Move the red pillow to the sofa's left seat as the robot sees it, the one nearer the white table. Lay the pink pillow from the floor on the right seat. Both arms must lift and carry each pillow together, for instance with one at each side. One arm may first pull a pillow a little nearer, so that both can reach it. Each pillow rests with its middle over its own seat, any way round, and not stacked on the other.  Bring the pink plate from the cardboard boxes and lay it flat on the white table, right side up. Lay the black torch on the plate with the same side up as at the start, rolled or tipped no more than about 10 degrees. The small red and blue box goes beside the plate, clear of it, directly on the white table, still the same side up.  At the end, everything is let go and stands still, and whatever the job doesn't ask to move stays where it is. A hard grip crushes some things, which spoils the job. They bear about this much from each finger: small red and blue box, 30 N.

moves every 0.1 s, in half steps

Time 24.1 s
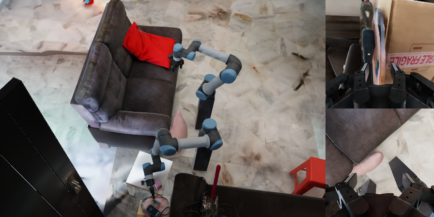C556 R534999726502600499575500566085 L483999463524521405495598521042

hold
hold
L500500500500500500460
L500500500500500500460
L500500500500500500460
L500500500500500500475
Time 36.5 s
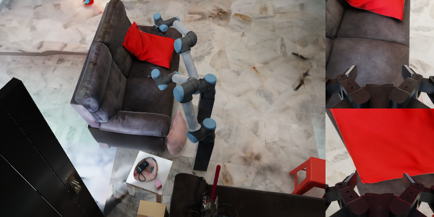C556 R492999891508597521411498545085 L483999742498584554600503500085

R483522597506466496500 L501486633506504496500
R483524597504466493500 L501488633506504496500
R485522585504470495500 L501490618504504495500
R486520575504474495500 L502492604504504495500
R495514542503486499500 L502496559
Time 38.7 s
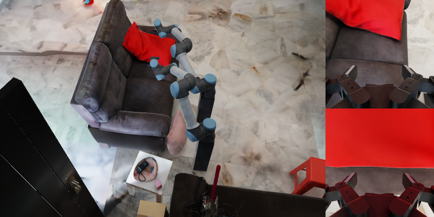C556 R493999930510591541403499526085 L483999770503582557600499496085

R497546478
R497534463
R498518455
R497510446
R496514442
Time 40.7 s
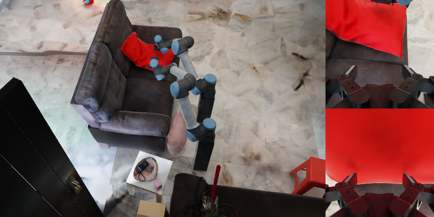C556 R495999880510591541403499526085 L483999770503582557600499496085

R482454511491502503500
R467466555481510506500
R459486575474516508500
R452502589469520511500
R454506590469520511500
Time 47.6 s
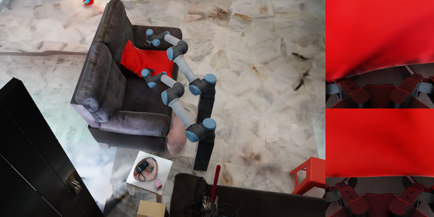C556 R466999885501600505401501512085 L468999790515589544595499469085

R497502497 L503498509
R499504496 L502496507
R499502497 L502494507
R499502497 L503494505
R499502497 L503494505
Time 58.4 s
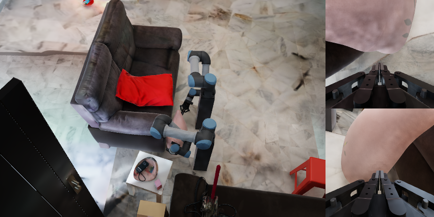C556 R555999722457547423411463527001 L521999604488595530591523464001

R501512498 L499512504
L504502499
L504502501
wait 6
R494500487 L510502509501498498499
R487502477501496498499 L521502519500496494499
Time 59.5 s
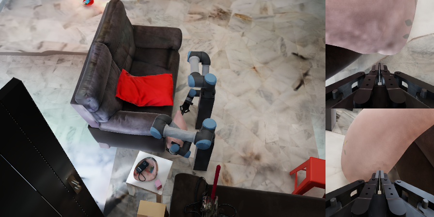C556 R554999722457547423411463527001 L521999604489595530591522464001

R487500470 L519502525500496494499
R490500473 L511500523
R494498479 L505500516
R495498484 L506500515
R498498487 L503500509
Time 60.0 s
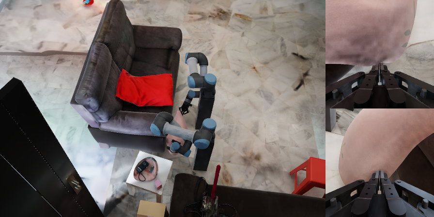C556 R552999717459548422410463525001 L524999609491595530592520466001

R498498487 L504500508
R500496487 L503498505
R500496487 L503498505
R502496488 L501498503
R502496488
R502494488
R502494488 L501498504
R502496488 L501498504
R502496488 L501498504
R503482490499500504499 L504486508
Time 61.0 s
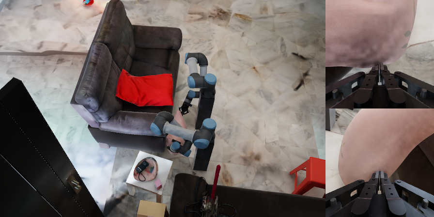C556 R552999717458548423411463525001 L525999610491595529592520466001

R506466494501500509499 L510472509504500499499
R511448497504500512499 L517454514506500496499
R515440501505500510499 L522444518507500492499
R521430507506500508499 L530432525505500485499
R523424512506498508499 L537428527505498478499
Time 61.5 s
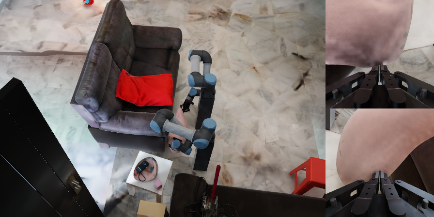C556 R555999720454549426414455523001 L530999612497595531593514467001

R531416521504498506499 L548420535503496472499
R534412526506498502499 L553416538502494469499
R533410534 L553412549502494469499
R531408540504498499499 L552412553502494469499
R527410545503498499499 L545414561502496473499
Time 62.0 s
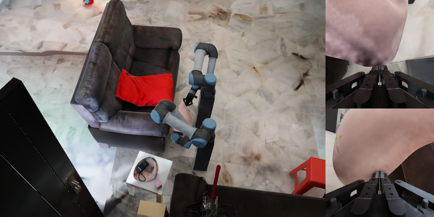C556 R562999729455553428414453520001 L542999620518593531596491472001

R524410548505498497499 L540414564501496477499
R521412553505500497499 L532416569502498482499
R517412556 L528416570502498486499
R515414557503502499499 L522416575503498490499
R512416559503502499499 L519416576502498492499
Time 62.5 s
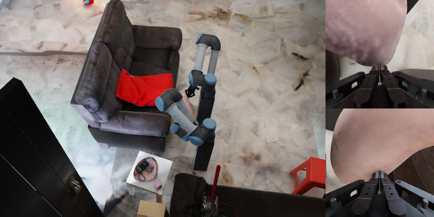C556 R567999744455557431413453517001 L549999634528591531594479474001

R510418560504502499499 L517420577502498492499
R508418559503502499499 L513422576504498495499
R506420559503502499499 L511424577
R505422561503502497499 L510422579503500497499
R505426563503502497499 L508424578
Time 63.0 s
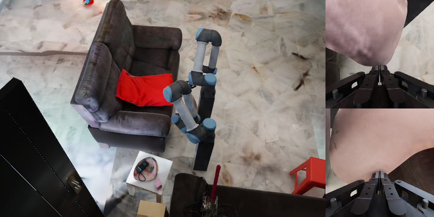C556 R569999760455561435413454517001 L552999651531590532594476476001

R503428562503502497499 L506424578
R503428562503502497499 L504426579503500499499
R502428564503502497499 L503426581
R502430564504502495499 L501428580503500497499
R500432563502502494499 L501428580504500495499
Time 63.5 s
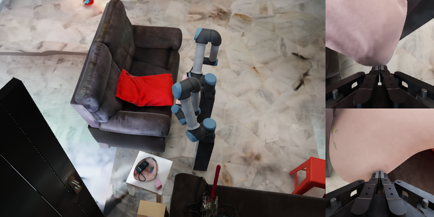C556 R570999776456565438412456517001 L553999667533589532593474476001

R498434563502502492499 L501430580504500495499
R498434563502502492499 L500430582502500494499
R498436565504502493499 L499432582502500494499
R498438565502502492499 L497432581502500492499
R496440564502502492499 L497434581504500493499
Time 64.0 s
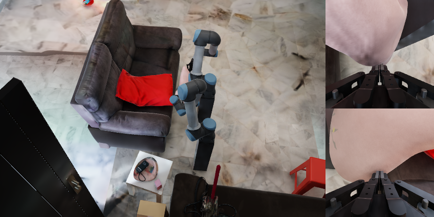C556 R570999793458569441410460518001 L553999683537587532592469476001

R496442564502502492499 L497434581502500492499
R496444564502502492499 L497438581502500492499
R496448564503502490499 L497438581503500490499
R493450565503502490499 L494442582503500490499
R491452565503502490499 L492442582503500490499
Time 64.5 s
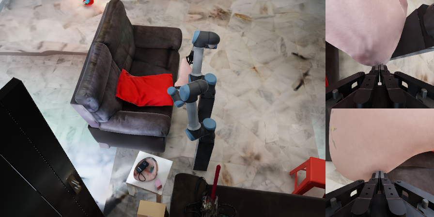C556 R569999808461574444408465518001 L552999699543585532590463477001

R490454564501502490499 L492446582502500492499
R490456564501502490499 L492448582502500492499
R490460564501500490499 L490454581502500492499
R490464564502500492499 L488456580502500492499
R488470563502500492499 L488460580502500492499
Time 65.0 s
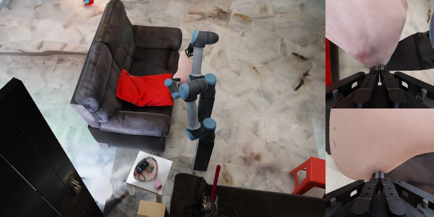C556 R566999827466578448406472518001 L549999717548582532588458477001

R485472565502502492499 L490462581502500492499
R483474564501500492499 L489466578502500492499
R483476564501500492499 L489468578502500492499
R484480560501500492499 L490472577502500492499
R486484556502502492499 L491476573502500492499
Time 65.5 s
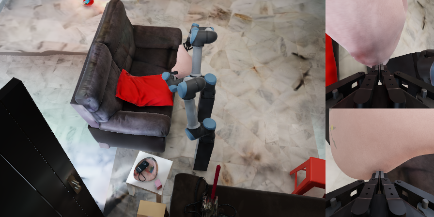C556 R563999843471582451404477519001 L546999734552579533585453478001

R492492531 L496482545
R496498507 L499488523
R499502491 L503492505
R499502491 L502492507
R499502491 L503492505
R499502491 L503492505
R499502491 L503492505
R499502491 L502492507
R497502489 L504492508
R497502489 L503492509
R492498510499498497499 L498488531503500499499
R487494534499498496499 L493484553503498497499
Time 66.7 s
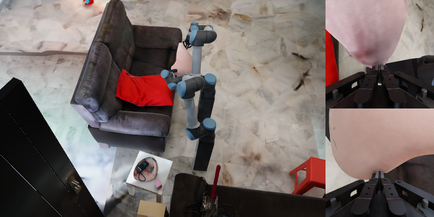C556 R562999847472583452404478519001 L545999738553578533585451478001

R483492553500498494499 L491480573504498495499
R481494559501500492499 L492482577504498493499
R479496563501500492499 L492486582504500493499
R479500563501500492499 L492488582504498493499
R479504563502498492499 L492492582502498494499
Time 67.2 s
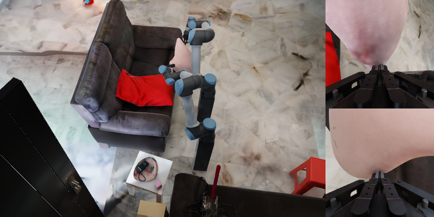C556 R559999863476586455403483518001 L542999754556575535583448479001

R479508563502498492499 L493494580502498494499
R478512562502498492499 L495500580504498495499
R478516562502498494499 L495504578504498493499
R475520563502498492499 L495508580504496493499
R473522563502498492499 L493510580504496493499
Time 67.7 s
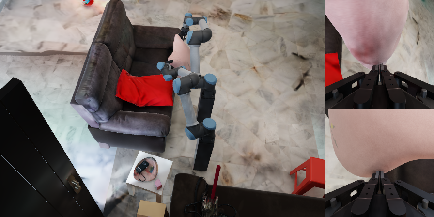C556 R554999882482589459402488516001 L539999773559572537581444482001

R469528563502496492499 L490516581504496493499
R465532562504496493499 L486520580504496493499
R455536559504496493499 L478522575504496495499
R449538553504498495499 L471524570505496497499
R443536540503498497499 L460522556505496497499
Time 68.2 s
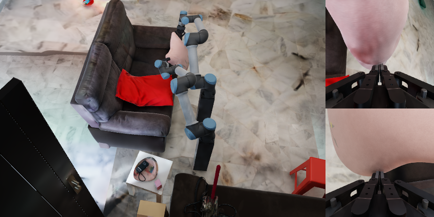C556 R545999898487592464401492514001 L533999789560569540579441484001

R440534529505498497499 L455520546505496497499
R439528512 L452512531506496500499
R439524505504498499499 L450508524506498502499
R442522496 L449504515505500504499
R441520495503500503499 L448502512505500504499
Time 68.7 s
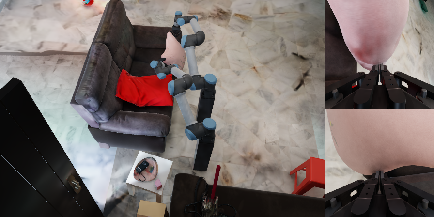C556 R533999903488594469401491513001 L522999794558569543580442485001

R441520493501500503499 L448502510506500506499
R439520493503500505499 L448504510506498506499
R441520493503500505499 L448506510506498508499
R441520493503500505499 L448506510504498508499
R444520492503500505499 L448506510505500510499
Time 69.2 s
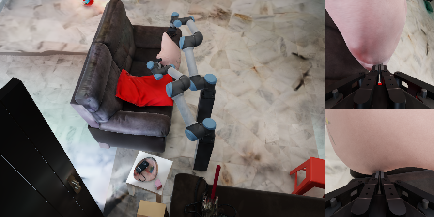C556 R521999905484595474402487513001 L510999795554571546583446485001

R444522492502500507499 L448508510505500510499
R444522492502500507499 L449508508505500510499
R444524492502500507499 L449510508505500510499
R444524492502500507499 L449512508504500512499
R446526491501500509499 L449514508504500512499
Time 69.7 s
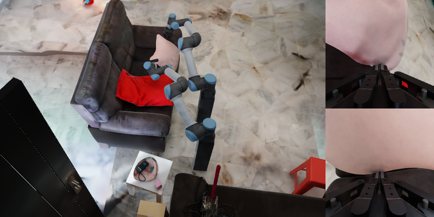C556 R510999906478595478403481513001 L498999796548574548587454484001

R448526491502500507499 L453516508504500512499
R449528490502500507499 L456518507503500511499
R451530490502500507499 L458520507503500511499
R453530489499500508499 L458520507503500511499
R456532488500500506499 L460522506504500512499
